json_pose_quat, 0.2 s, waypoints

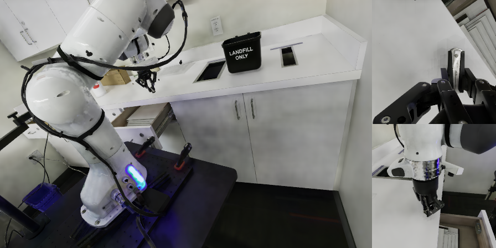R 538 340 43, 0 1 -100, -89 45 0, 26. Camera -161 -500 374, 62 59 -51, 52 -80 -30
{"arm": {"position": [0.538, 0.340, 0.043], "rotation": [0.004, -0.525, 0.851, 0.005], "gripper": 0.026}}

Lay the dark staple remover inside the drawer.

{"arm": {"position": [0.532, 0.332, 0.058], "rotation": [-0.004, -0.530, 0.848, 0.001], "gripper": 0.000}}
